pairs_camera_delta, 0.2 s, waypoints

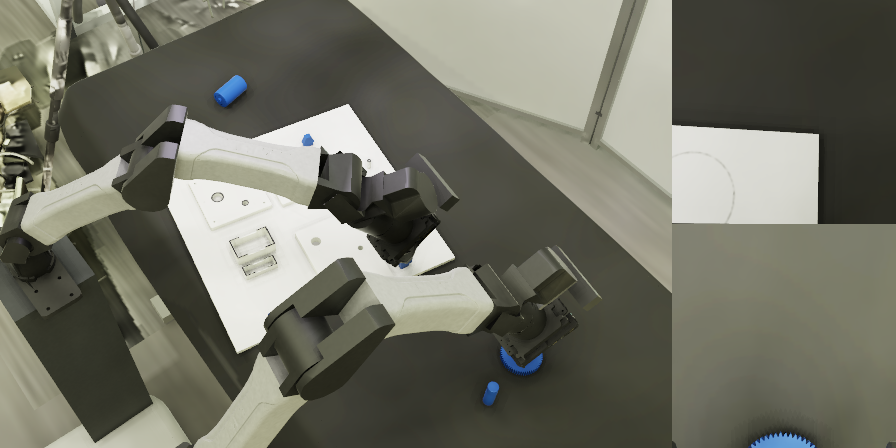R 276 183 1186, 52 26 81, 46 72 -53, 29. L 107 51 1270, 54 22 82, 49 71 -51, 9. Camera 1098, 0 -58 -81

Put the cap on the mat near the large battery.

R: position x=+0 y=-1 z=-2 rotation rx=+0.1 ry=+0.1 rz=-0.1 grip=+21 | L: position x=+1 y=-4 z=-7 rotation rx=+0.2 ry=+0.6 rz=-0.4 grip=-9
